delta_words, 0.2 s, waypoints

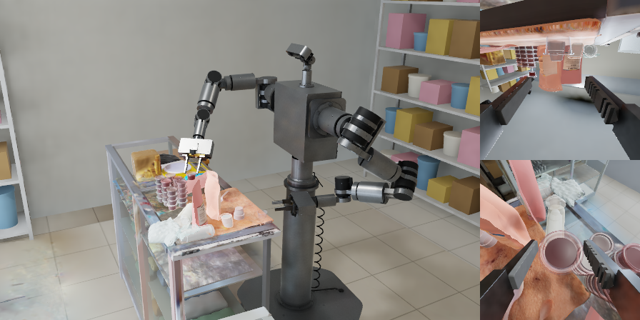R -211 707 1796, -14 67 -73, -98 0 19, 47. L 153 820 1685, -99 6 -11, 11 0 -99, 55. Camera 877, 0 34 94, 100 0 0

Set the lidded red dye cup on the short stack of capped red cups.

R left 80 up 10 near 15 ccw 2 close 4 L right 1 tipaway 0 close 1
